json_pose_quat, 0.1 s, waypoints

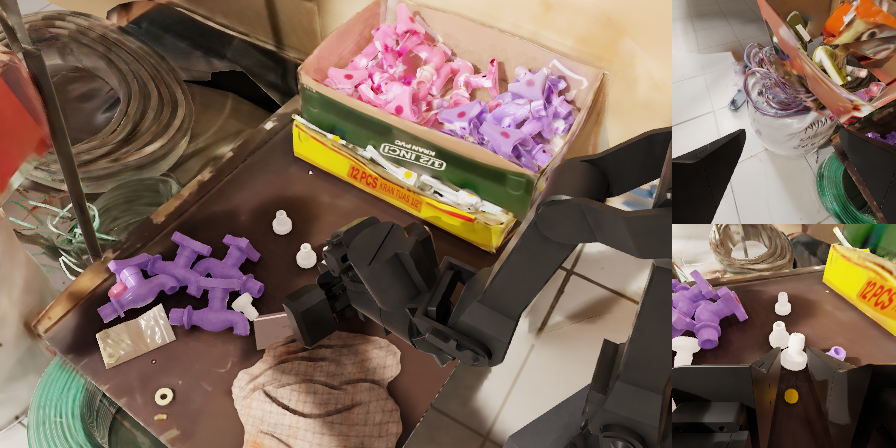R 336 -183 26, 87 7 -49, 8 -100 0, 21. L 352 308 297, 78 -1 -63, 0 -100 2, 86. Camera -49 43 655, 54 -32 -78, -51 -86 0
{"right": {"position": [0.336, -0.183, 0.026], "rotation": [0.019, -0.862, -0.035, -0.505], "gripper": 0.021}, "left": {"position": [0.352, 0.308, 0.297], "rotation": [0.008, 0.902, 0.003, 0.431], "gripper": 0.086}}

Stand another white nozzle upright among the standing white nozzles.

{"right": {"position": [0.337, -0.183, 0.019], "rotation": [0.015, -0.862, -0.037, -0.505], "gripper": 0.016}, "left": {"position": [0.352, 0.308, 0.298], "rotation": [0.007, 0.902, 0.002, 0.432]}}
